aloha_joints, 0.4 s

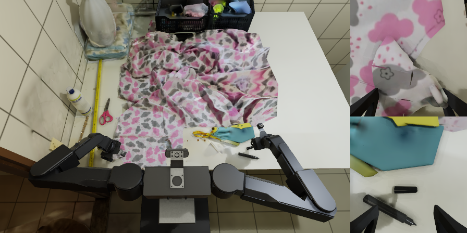R joints -84 106 99 -115 -83 5 56, 259 -477 112, 33 8 -94, 26 -97 1, 65. L joints 71 -84 -91 119 30 -67 -35, 217 369 42, -1 -7 -100, -93 36 -1, 75. Camera -144 13 1210, 46 -1 -89, -1 -100 0
[1.239, -1.474, -1.594, 2.079, 0.520, -1.172, -0.614, 0.75, -1.461, 1.853, 1.730, -2.013, -1.453, 0.085, 0.969, 0.65]

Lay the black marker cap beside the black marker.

[1.218, -1.539, -1.587, 2.241, -0.009, -1.276, -0.151, 0.70, -1.461, 1.853, 1.730, -2.013, -1.453, 0.085, 0.969, 0.65]
